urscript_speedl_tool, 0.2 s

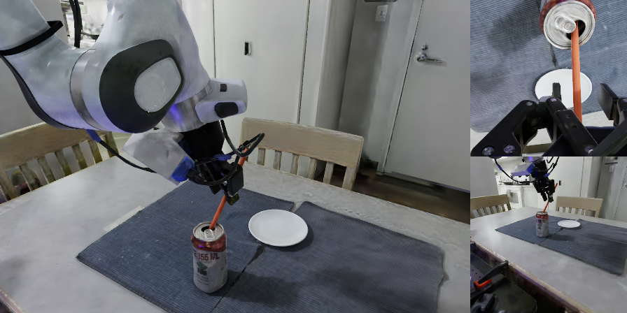R -20 307 491, 27 93 24, -66 0 75, 41. Camera 487, 0 43 90, 100 0 0

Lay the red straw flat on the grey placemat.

speedl(in_tool([0.000, 0.000, 0.000, 0.00, 0.01, 0.00]), a=5)
rq_move(251)
